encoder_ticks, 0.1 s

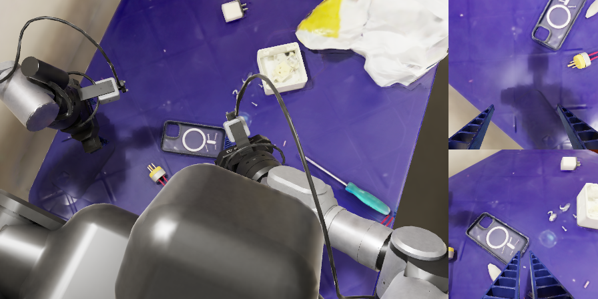R joints -50 -26 86 -83 0 30 -25, 366 76 87, 48 56 -67, 75 -66 -3, 15. L joints -9 76 -40 -101 71 37 113, 286 354 113, 24 -24 -94, -72 -69 -1, 95. Camera 52 -35 1284, 23 9 -97, 37 -93 0
1476,1752,3028,1105,2047,2394,1762,15,1946,2912,1593,899,2856,2474,3337,95

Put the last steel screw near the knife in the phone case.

1470,1604,3029,919,2029,2425,1760,16,1946,2912,1593,899,2856,2474,3337,95
